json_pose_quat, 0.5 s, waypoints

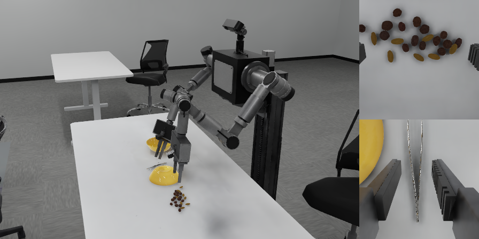R 474 70 61, 40 15 -90, 34 -94 0, 24. L 489 399 123, 11 1 -99, -11 -99 -2, 80. Camera 940 1680 869, -32 -88 -34, -94 34 0
{"right": {"position": [0.474, 0.070, 0.061], "rotation": [0.040, -0.961, -0.167, -0.215], "gripper": 0.024}, "left": {"position": [0.489, 0.399, 0.123], "rotation": [0.006, -0.997, 0.055, -0.055], "gripper": 0.080}}

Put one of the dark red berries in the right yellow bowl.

{"right": {"position": [0.531, -0.075, 0.084], "rotation": [0.045, -0.975, -0.113, -0.188], "gripper": 0.025}}
